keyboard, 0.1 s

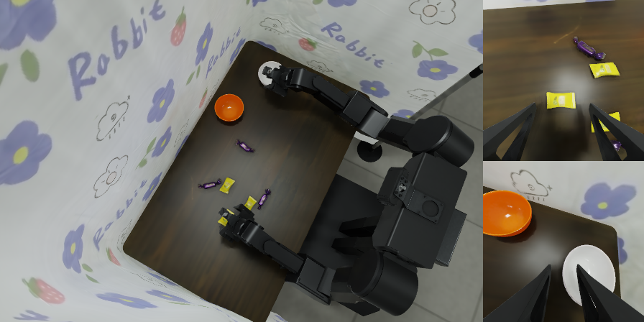R 112 1195 629, -60 73 32, 27 -19 94, 39. L -39 1237 97, -49 79 37, 59 -1 80, 84. Camera 1291, 1 97 25, 100 -1 0

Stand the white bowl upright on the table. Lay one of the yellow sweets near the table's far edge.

L> r1 x1
